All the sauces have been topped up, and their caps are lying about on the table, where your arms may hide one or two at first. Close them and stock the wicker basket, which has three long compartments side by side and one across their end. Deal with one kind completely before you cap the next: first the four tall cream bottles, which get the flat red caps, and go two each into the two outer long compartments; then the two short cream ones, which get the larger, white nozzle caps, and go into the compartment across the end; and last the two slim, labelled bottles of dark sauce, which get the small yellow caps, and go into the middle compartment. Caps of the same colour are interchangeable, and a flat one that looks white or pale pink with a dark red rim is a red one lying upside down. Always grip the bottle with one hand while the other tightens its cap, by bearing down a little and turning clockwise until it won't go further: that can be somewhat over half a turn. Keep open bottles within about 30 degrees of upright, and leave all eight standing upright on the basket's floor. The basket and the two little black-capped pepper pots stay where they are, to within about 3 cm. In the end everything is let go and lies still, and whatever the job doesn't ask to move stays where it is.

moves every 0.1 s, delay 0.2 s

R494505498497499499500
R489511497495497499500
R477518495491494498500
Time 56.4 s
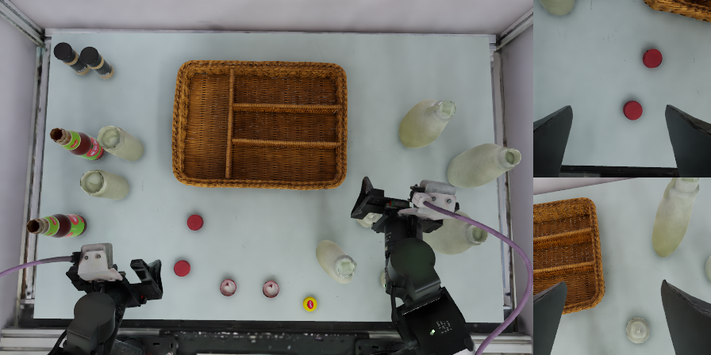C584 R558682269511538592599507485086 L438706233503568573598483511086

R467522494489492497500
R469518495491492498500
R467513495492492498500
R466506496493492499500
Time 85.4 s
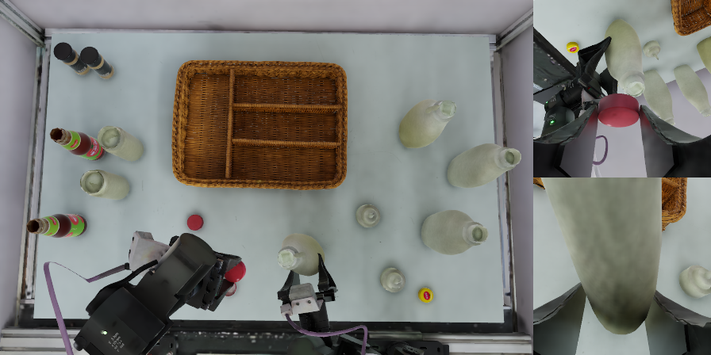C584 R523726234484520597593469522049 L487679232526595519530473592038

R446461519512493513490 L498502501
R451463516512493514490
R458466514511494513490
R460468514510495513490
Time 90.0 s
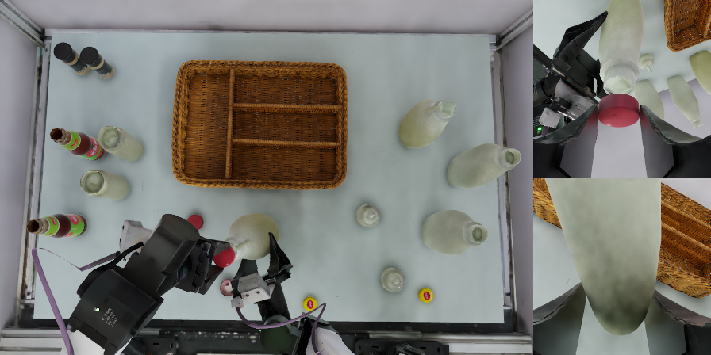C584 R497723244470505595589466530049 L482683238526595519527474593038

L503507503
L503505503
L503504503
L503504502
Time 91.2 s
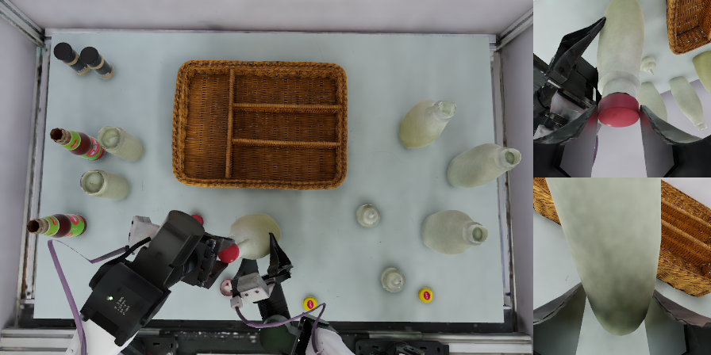C584 R498724244470506595588464530049 L484689239527594519528473592038

R499498500 L503506502
R499498500 L503506502
R499498500 L503506502
R499498500 L503506502
R499498500 L503506502
R499498500 L502505501
R499498500 L502505501
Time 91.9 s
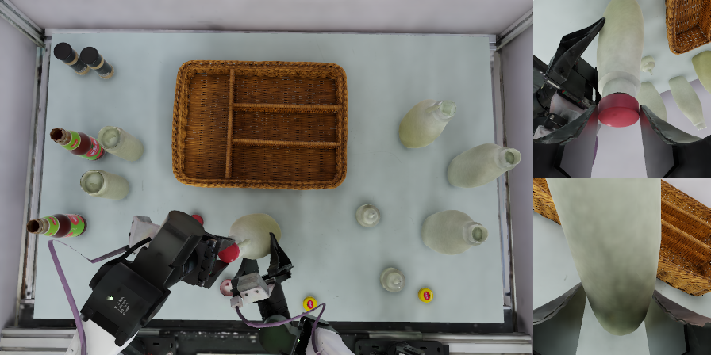C584 R498723244471506595589464529049 L484690239527594520528473592038

L502504499
hold
hold
hold
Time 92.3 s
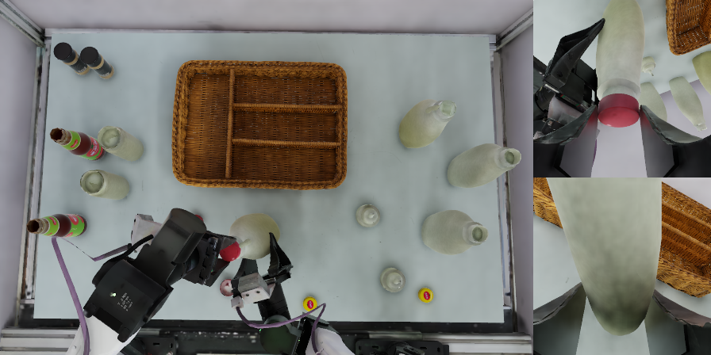C584 R498723244470505595589465529048 L484690240528594519528473592038

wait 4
L501504500499501500507
L502507500
L501507501506522505500
L501505501513544509500
R498497500 L500503501519563513500
R498496500 L500499501522574515500
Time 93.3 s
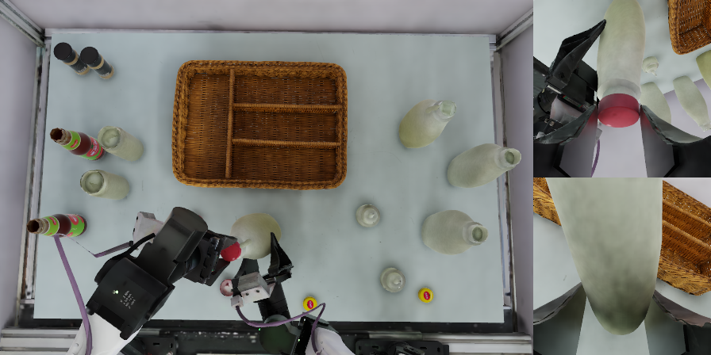C584 R498724244471506596589464529048 L485693240527594518548470583038

R497495499501498503490 L500496500520564513500
R496495499501498503490 L500495500517553511500
R497495499501498503490 L499495499518557512500
R497495499501499503490 L499496498521565514500
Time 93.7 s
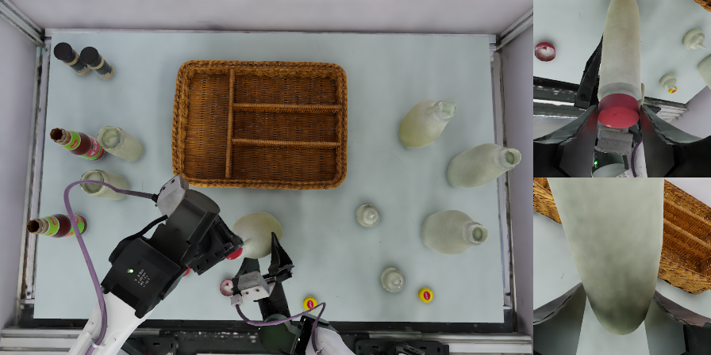C584 R498724244471507596588463529048 L486693241528594517587467538038

R498495499 L499496498524575516500
R498495499 L498497499526579517500
R499496500 L499496499522567515500
R499496500 L500496500518554512500
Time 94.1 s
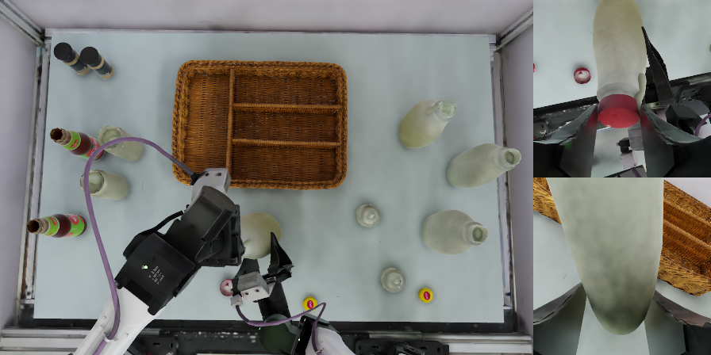C584 R498724244470506595588464530048 L487692240529594517594475479038

R499496500 L499496501519556513500
R499496500 L499496502522565514500
R499496500 L498495502526576516500
R499497500500500502484 L499493503527581516500
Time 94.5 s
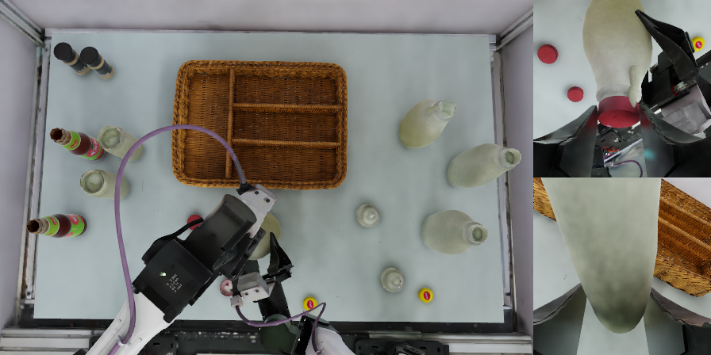C584 R498724244470506595588464530046 L487693239527595516566494425039

R498497499500499502485 L499493502524570513507
R498497499500499502486 L501491500520557509500
R498497500500499502486 L502488501521560508500
R499498500 L504487501523569509500
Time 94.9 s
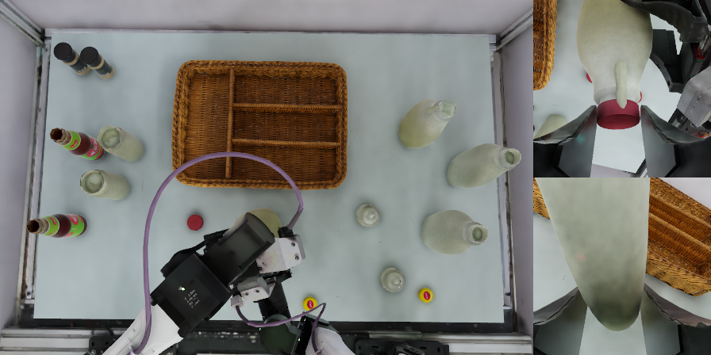C584 R498724244470506595588463530044 L486695239523596515515511402040

R499498501 L505486501525578510500
R500498501 L506485501526582510500
L505486499523571508500
L505488496519559506500
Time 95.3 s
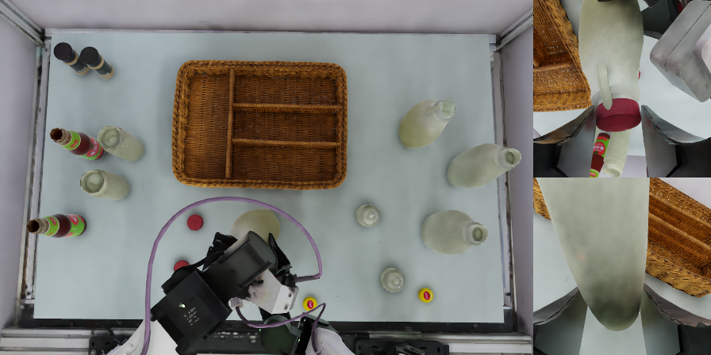C584 R497723244469505595589465530044 L485695239522596517446526420039

R502500501 L506488495512539502500
R503501501 L506489495508526500500
R503501501 L505489495504516499500
R503502501 L504490494503511498500
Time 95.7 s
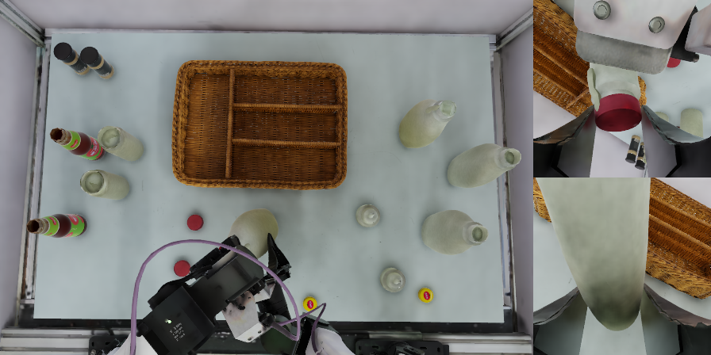C584 R497723244469504595589467531044 L485694240523595518421530446040

R503502501 L504490494502508498500
R503502501 L504490494502506497500
R503502501 L503491494501504497500
R502503500500501497490 L503493494500503497500
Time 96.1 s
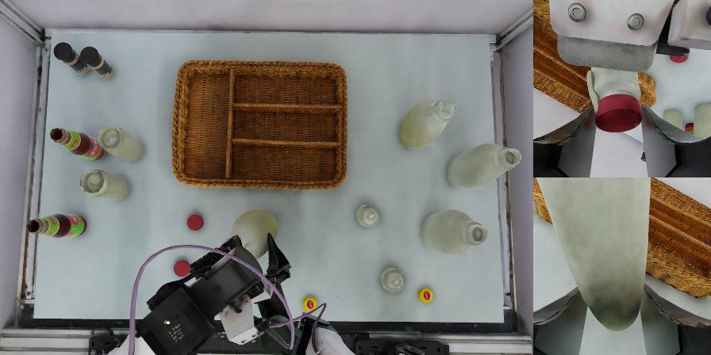C584 R497722244469504595589468531044 L486694239524595519418530452039

R502505500499501497490 L502495495
R502507500499501496490 L502497496
R503507501499502496490 L501497497
R503507500499501496490 L501497497
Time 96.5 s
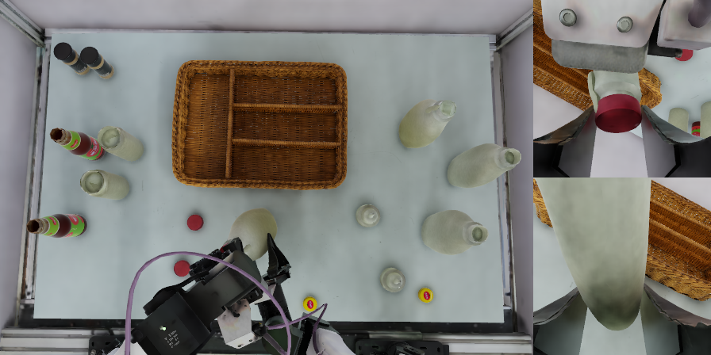C584 R497721244469503595590468531044 L486693239525595519417531454039

R503507500499501496490 L501497498
R502507500499501496490 L501497498
R502507500499501497490 L500498499
R502507500499501497490 L499498500
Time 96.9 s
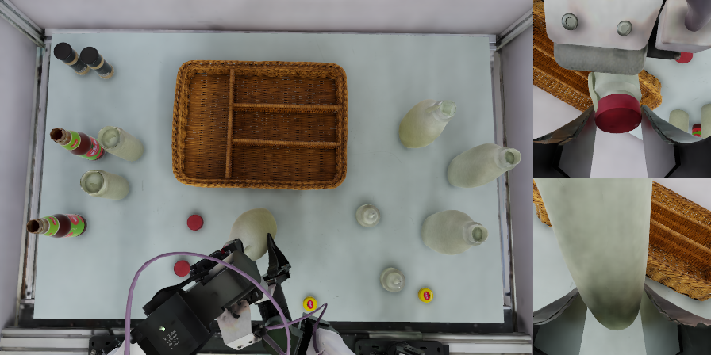C584 R497721244469503595590468531044 L487693238526595518417532454039

R502507500499501497490 L499497500
R502507500499501497490 L499497501
R502506500499501497490 L499498501
R502506501499501497490 L499497501
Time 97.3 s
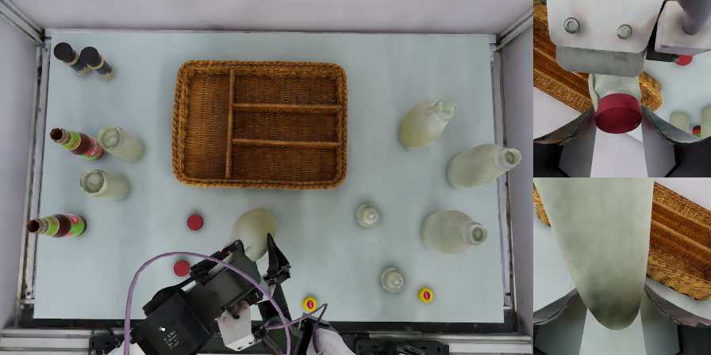C584 R497721244469503595590468531044 L487693238527595517417532454039

R502506501499501497490 L499497502
R502506501499501497490 L499497502
R501506500 L499497502
R501506500 L499497502
R501505500 L499497502
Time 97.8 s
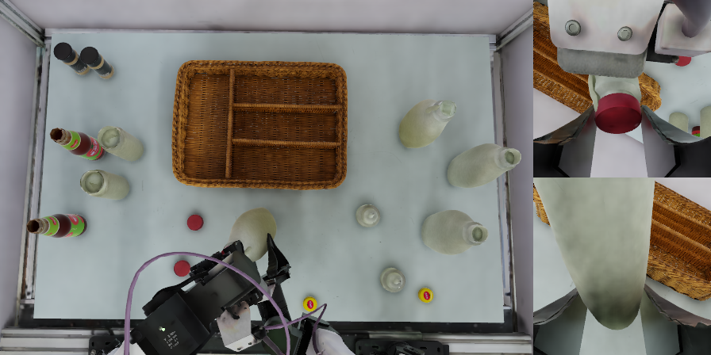C584 R497721244469504595589468531044 L487693237527595516417531454039

R502505500 L500497502
R502506500 L500497503
R502505500 L500497503
R502506500 L500497503502499500516
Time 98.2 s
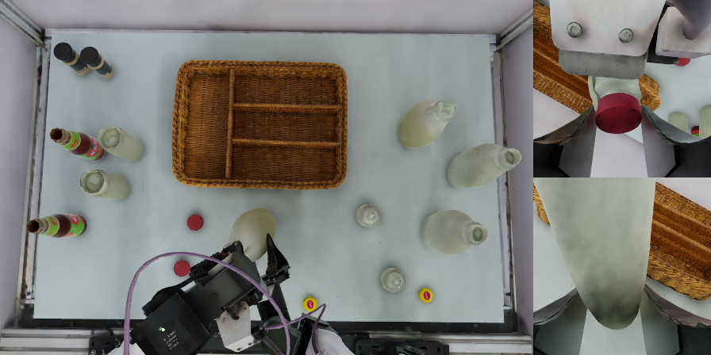C584 R496721244469504595589467531044 L487693237526595516417531454039

R502506499 L500498503502499500516
R502504500 L500499503502499500513
R499495500501499503490 L499503503
R497487500502499507490 L499504504
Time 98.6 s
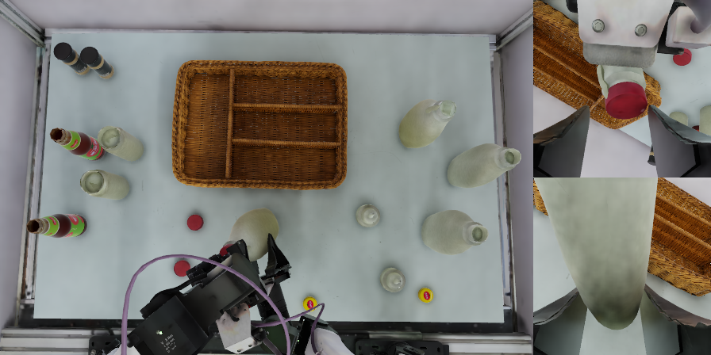C584 R498726243470509595587461531044 L487691237528595517417533454054

R496484500503499509490 L499506504
R496485500503499509490 L498506503
R497485500503499509490 L495497500
R498487500502499508490 L492489496
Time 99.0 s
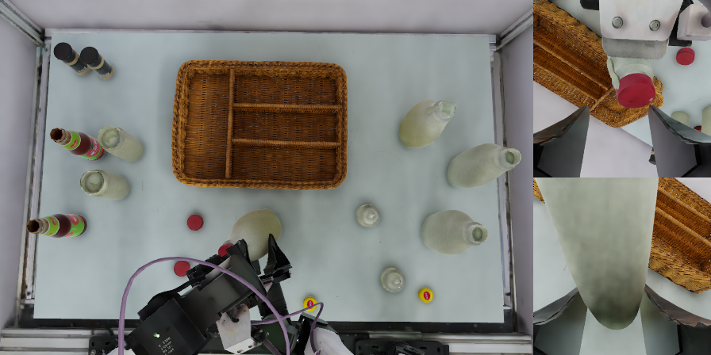C584 R497726243470509595587461531044 L487690238529594519418534454054

R499490500502499506490 L492482489
R500494500501500504490 L493479483
R500495500 L494489484490478498500
R500496500 L492497488483456494500
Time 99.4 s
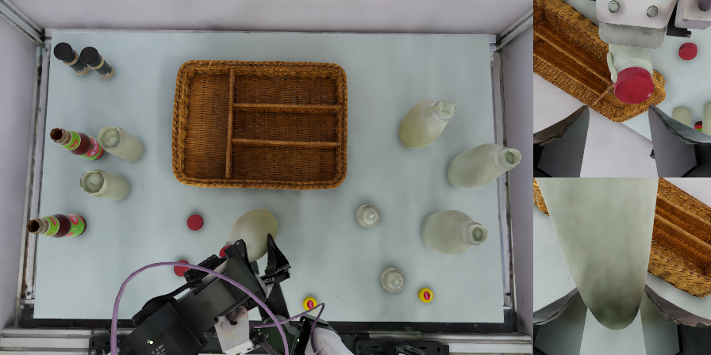C584 R497724243469506595588464531044 L487685236530593521418536455054

R503500498497496501490 L492503495476436490500
R506503495494492500490 L493508496473426489500
R517499494490487502490 L493509496471422487500
R526496495487485502490 L492507495471419486500
